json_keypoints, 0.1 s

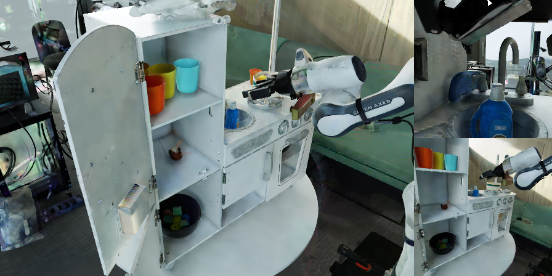R 617 -2 123, 89 24 -39, 26 -97 0, 92. Camera -59 755 589, 64 -54 -54, -65 -76 0
{"arm": {"points": [510.2, -30.2, 170.0, 602.5, 52.0, 122.8, 631.3, -55.9, 123.3]}}

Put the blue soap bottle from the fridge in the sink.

{"arm": {"points": [507.8, -28.9, 166.5, 598.8, 53.6, 117.3, 628.3, -53.8, 117.8]}}
